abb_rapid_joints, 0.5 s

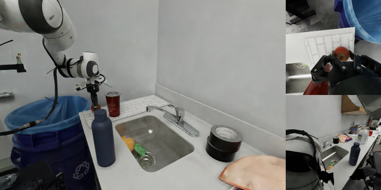R joints 33 43 10 -92 -5 134 64, 518 461 44, -4 4 -100, 34 94 2, 62. Camera 173 -342 447, 65 67 -36, 71 -70 -1
MoveAbsJ [32.6,43.4,9.7,-91.8,-5.5,134.3,64.1], vmax, fine, tool0;
g_MoveTo 62.4;

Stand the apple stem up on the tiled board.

MoveAbsJ [34.6,44.5,8.0,-90.5,-7.5,133.9,66.5], vmax, fine, tool0;
g_MoveTo 22.1;
